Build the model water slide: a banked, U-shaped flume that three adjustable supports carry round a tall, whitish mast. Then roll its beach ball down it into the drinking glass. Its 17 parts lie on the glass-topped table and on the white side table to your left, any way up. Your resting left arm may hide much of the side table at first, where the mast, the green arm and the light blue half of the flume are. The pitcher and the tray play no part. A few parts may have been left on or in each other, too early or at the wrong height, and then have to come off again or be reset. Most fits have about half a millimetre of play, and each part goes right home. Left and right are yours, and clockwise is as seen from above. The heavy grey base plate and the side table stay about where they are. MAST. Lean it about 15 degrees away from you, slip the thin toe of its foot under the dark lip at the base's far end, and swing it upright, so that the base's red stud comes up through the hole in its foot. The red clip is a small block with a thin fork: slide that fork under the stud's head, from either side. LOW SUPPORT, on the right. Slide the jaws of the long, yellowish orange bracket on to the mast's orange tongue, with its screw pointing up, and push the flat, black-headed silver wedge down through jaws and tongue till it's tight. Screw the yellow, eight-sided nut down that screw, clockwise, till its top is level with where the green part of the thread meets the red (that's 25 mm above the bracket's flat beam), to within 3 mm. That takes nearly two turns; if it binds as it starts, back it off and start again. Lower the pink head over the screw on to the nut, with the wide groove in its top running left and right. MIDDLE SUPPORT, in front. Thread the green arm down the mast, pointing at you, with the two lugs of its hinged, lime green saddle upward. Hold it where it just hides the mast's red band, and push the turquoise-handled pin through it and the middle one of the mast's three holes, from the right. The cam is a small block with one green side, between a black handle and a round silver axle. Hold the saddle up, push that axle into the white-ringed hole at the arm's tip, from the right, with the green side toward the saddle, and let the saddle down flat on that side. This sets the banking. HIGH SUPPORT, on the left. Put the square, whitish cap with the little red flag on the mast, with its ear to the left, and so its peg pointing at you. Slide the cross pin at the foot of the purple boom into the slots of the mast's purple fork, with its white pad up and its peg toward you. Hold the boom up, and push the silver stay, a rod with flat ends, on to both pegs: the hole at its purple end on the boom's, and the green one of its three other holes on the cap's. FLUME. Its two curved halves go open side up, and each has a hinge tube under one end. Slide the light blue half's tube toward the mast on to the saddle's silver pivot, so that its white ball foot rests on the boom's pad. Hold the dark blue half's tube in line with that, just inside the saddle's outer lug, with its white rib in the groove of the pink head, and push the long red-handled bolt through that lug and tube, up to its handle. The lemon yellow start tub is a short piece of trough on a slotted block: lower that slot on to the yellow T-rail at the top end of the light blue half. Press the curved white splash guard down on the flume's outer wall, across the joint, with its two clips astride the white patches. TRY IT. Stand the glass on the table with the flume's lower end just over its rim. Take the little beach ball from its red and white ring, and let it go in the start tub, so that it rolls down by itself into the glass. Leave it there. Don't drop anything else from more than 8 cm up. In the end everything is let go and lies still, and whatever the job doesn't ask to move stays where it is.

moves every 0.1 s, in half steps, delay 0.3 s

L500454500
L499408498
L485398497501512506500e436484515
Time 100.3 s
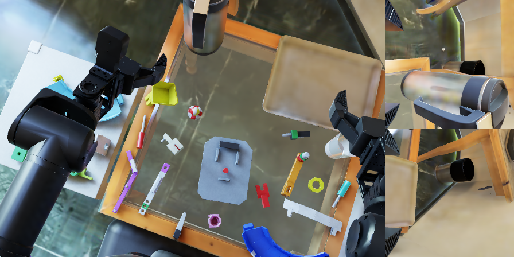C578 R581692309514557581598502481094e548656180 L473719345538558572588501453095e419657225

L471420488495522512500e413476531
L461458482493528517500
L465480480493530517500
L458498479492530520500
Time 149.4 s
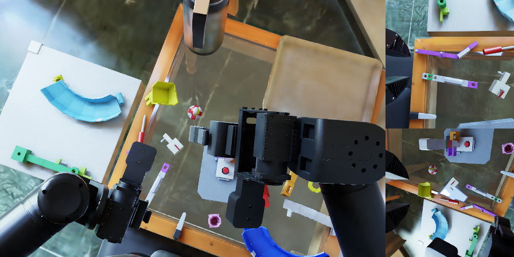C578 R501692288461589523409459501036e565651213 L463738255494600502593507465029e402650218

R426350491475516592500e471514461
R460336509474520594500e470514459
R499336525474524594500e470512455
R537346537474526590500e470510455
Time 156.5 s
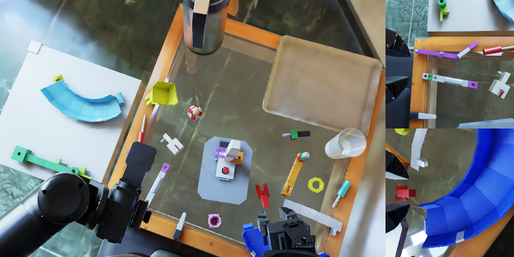C578 R546760252493593537402500480036e540652166 L463738255494600502593507465029e402650218

hold
hold
hold
hold
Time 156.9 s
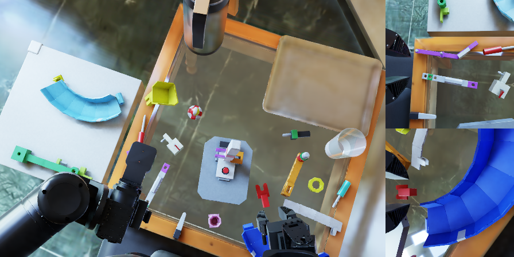C578 R545759252492593537402500481036e539652166 L463738255494600502593507465029e402650218

R498516505500500500495
R498528510500500500495
R500524509
R502518508e523506515
R500518509e525506514
R509518504
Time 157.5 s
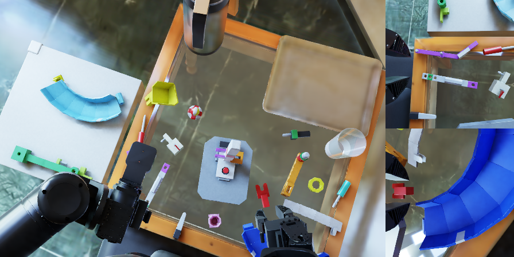C578 R544763253492592537402499480032e539653168 L463738255494600502593507465029e402650218

R505510502
R507510501
R505512504
R505514504
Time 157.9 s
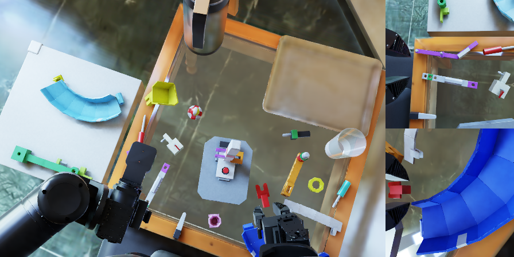C578 R544766255492592537402499481031e542654171 L463738255494600502593507465029e402650218

R501512506
R500508504500500500469
R497502504500500500469
R498500501500500500479
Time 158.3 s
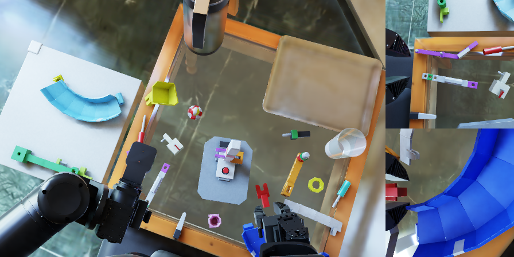C578 R544768255492593537402499481031e542654173 L463738255494600502593507465029e402650218

R498500501500500500488
R498500501500500500488
R500500500500500500488
hold
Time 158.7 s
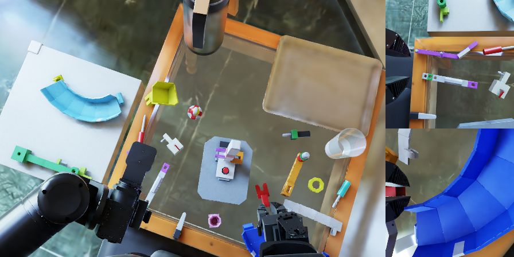C578 R544769256492592537402499481013e542654173 L463738255494600502593507465029e402650218

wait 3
R500482500
R500464500
R502458499
R507458496
R508476498
R506492499
R506500495
